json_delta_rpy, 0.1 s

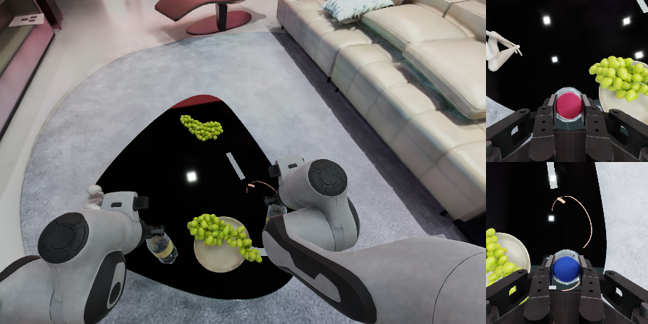R 539 -246 227, 40 0 -91, 2 -100 1, 28. L 534 144 233, 39 -9 -92, -20 -98 1, 28. Camera 217 -43 865, 60 -16 -78, -26 -97 0

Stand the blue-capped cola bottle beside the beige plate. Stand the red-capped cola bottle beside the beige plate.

{"right": {"position": {"x": 1.5, "y": -0.5, "z": -1.1}, "rotation": {"roll": -0.2, "pitch": -0.2, "yaw": 0.0}, "grip": 0.00}, "left": {"position": {"x": -0.4, "y": 0.0, "z": -0.1}, "grip": 0.00}}
